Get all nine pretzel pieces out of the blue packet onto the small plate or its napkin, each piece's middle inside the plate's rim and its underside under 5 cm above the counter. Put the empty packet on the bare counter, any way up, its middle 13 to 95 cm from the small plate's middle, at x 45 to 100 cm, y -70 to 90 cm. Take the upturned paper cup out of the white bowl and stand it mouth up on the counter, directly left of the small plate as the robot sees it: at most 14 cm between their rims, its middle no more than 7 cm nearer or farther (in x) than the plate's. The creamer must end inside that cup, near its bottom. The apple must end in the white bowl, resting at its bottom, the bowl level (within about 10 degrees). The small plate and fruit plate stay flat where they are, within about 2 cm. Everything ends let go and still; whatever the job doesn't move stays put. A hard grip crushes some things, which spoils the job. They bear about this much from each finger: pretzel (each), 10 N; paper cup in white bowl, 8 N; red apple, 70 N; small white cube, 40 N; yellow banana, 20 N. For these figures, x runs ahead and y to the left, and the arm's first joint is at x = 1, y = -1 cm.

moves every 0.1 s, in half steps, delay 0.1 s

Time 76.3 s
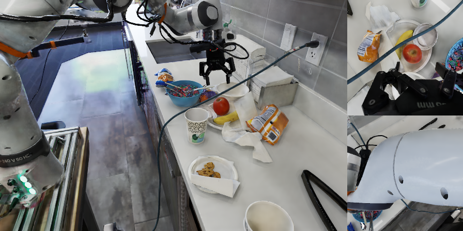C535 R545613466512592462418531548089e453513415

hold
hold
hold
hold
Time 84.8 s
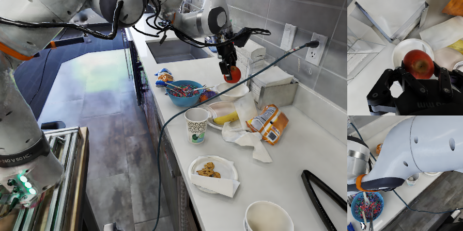C535 R564611486532595500453516413068e461516406

hold
hold
hold
hold
hold
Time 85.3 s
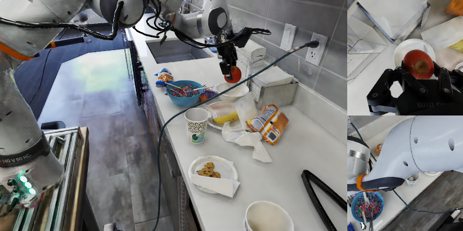C535 R565611487532595501453517413068e461516406

hold
R503528507
R507558511
R511576516
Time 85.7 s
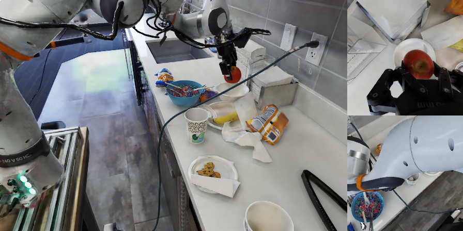C535 R564612487532595501453517413068e462517406

R513586517
R515580518
R514566515
R512540514
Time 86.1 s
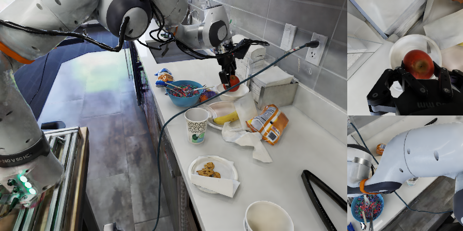C535 R565624488530595502453517413068e463524408

R512530512
R511524509
R508524507
R507524504
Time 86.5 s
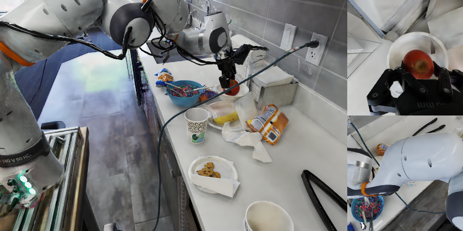C535 R565629489531595502453517413068e464529409

R505524503
R505524503
R504522505
R504520505
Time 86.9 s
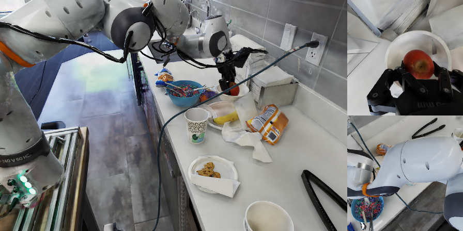C535 R566632489531595502453517413068e464532409

R504514505
R504508505
R505504503
R505502503
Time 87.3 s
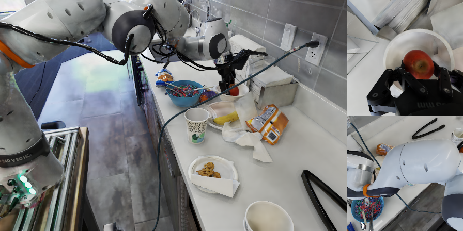C535 R566634489531595502453517413068e464533410

R502502504
hold
hold
hold
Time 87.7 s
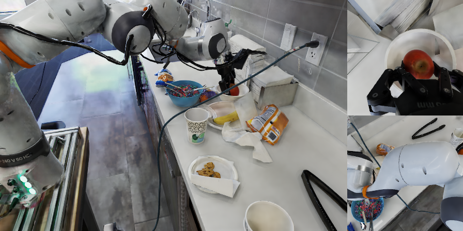C535 R566634490532595501454517413068e464534410

R502500497
R502500497
hold
hold
hold
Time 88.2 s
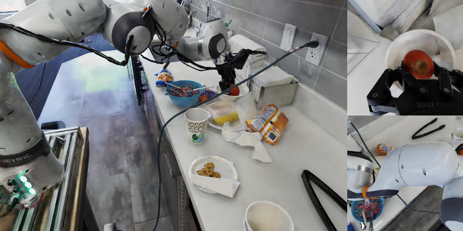C535 R566634490532595501454517413068e464535411

R499500497499502502514
R499500497499502502513
R499500497499502502513
R498500496499500502506
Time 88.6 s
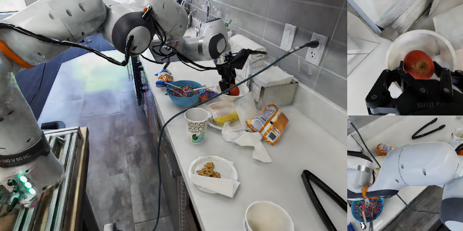C535 R567634490533594502453518413078e464535411

R493496496
R490488497
R486462496
R480436495
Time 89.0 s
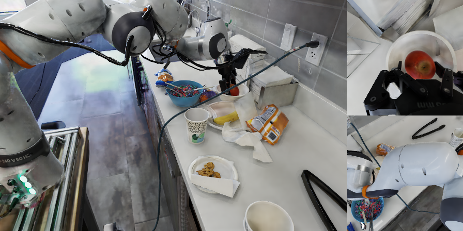C535 R567633490533594502453518413081e464534411

R475398494
R466372491
R450356482
R436350471497500505500
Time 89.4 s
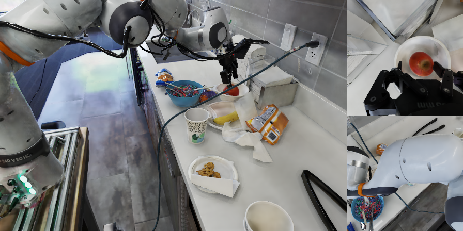C535 R568621491535594502454519413081e462527410

R416364457498500508500
R401378443497500510500
R402410441497500510500
R410438444497502510500
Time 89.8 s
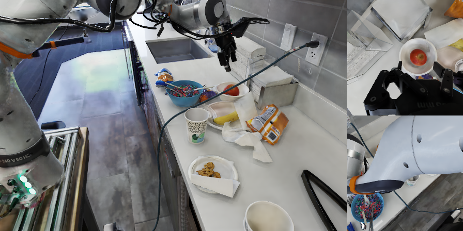C535 R562600490535594502454520413081e458510406

R428468452498502508500
R444490464499500506500
R458500473500500507500
R467504480
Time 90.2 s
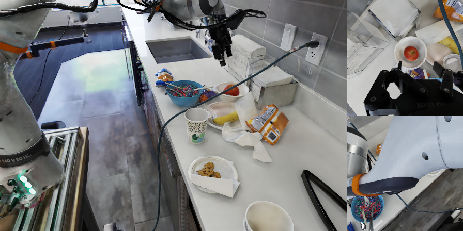C535 R556594486534594500453517413081e454500402

R475500487
R477498491
R481496493
R484500495
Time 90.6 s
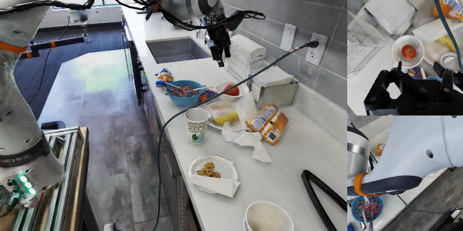C535 R554594484532595500452517414081e453498401

R489504496
R494506499
R500506500
R503504502
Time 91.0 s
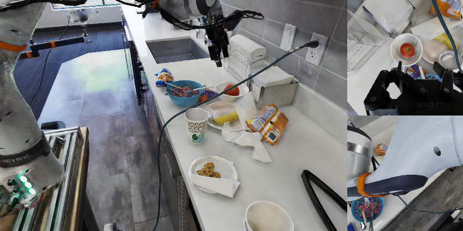C535 R552594483532595501452517414081e452496400

R505502503
R505500503
R505500503
R505500503
R505500503
R505500503
R505500503
R505500503
R505500503
R502502504
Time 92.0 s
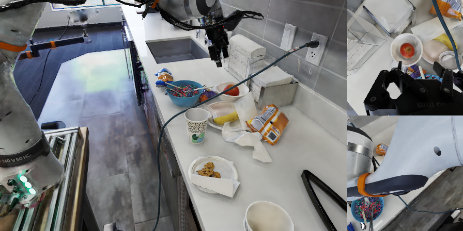C535 R552594483532595501453517413081e452496400

R502504504
R502504501
R502504501
hold
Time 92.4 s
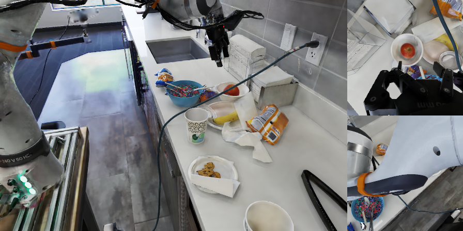C535 R552594483532595502453517414081e453497400

hold
hold
hold
hold
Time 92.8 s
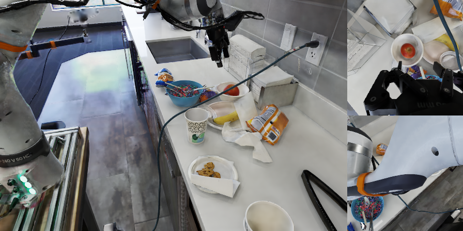C535 R553594484532595502453517414081e453497400

hold
hold
hold
hold
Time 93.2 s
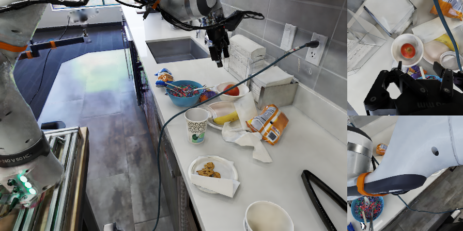C535 R553594484532595502453517414081e453497400

hold
hold
hold
hold
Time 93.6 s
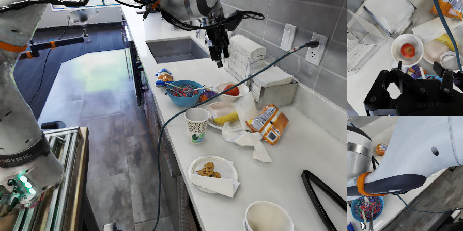C535 R553594484532595502453517414081e453497400

hold
hold
hold
hold
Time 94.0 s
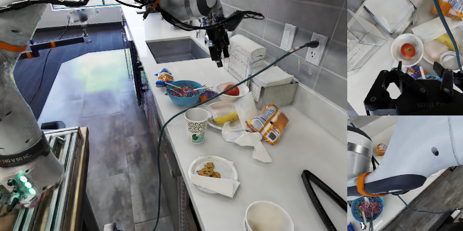C535 R553594484532595502453517414081e453497400

done
